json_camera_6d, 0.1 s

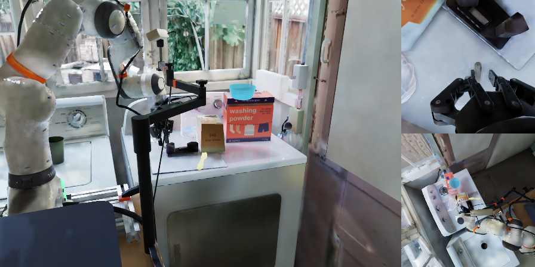R -167 39 1455, 12 97 23, -65 25 -72, 36. Camera 565, 0 -94 -34
{"arm": {"position": [-0.167, 0.039, 1.455], "rotation": [0.749, 0.059, -0.660, -0.651, 0.252, -0.716], "gripper": 0.036}}

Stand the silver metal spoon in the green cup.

{"arm": {"position": [-0.166, 0.048, 1.462], "rotation": [0.745, 0.058, -0.664, -0.654, 0.261, -0.710], "gripper": 0.036}}
